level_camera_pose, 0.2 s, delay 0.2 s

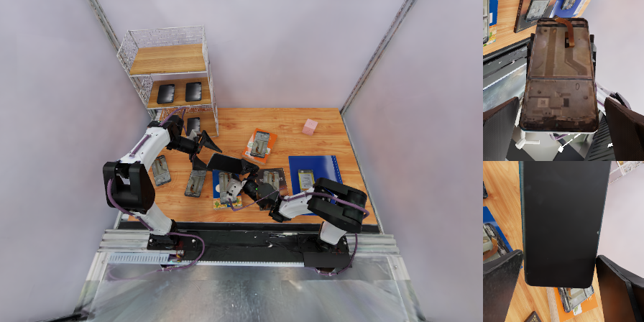R -22 706 380, -69 0 73, 47 -76 45, 76. L -117 651 394, 84 54 -3, 49 -74 47, 84. Camera 864, -1 86 51, 100 1 0
R494676345431500573547424545076 L471663348584554497549426547084

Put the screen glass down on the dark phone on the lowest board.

R495676345432500573548424544061 L471662348585553497549426546081
